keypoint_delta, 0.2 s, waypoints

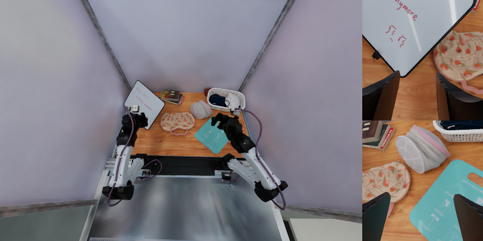R 249 675 414, -6 32 95, 96 29 -4, 84. L -272 703 437, 5 41 91, 99 -11 -1, 44. Camera 967, -1 86 52, 100 1 0

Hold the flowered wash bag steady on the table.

L514488499533519473544513497
